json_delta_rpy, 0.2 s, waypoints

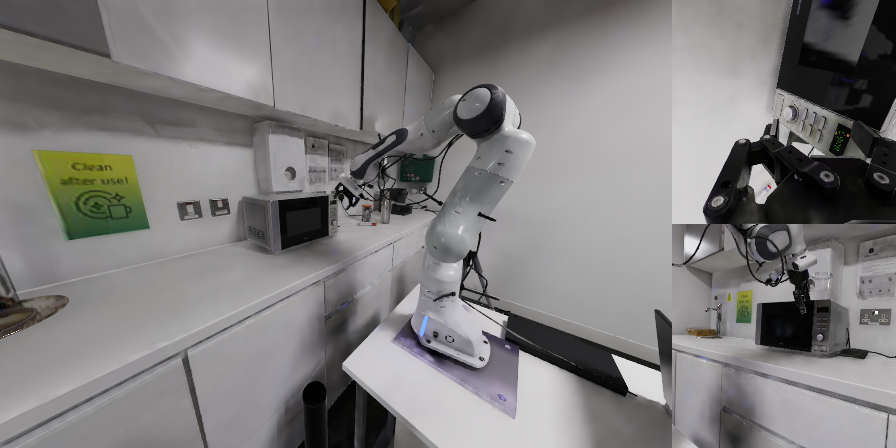R 552 -125 212, 64 6 -77, 74 21 64, 85. Camera -139 627 353, 67 -70 -24, -72 -69 0

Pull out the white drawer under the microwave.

{"arm": {"position": {"x": -69.4, "y": -49.1, "z": -40.0}, "rotation": {"roll": 4.8, "pitch": -7.3, "yaw": 1.1}, "grip": 0.97}}
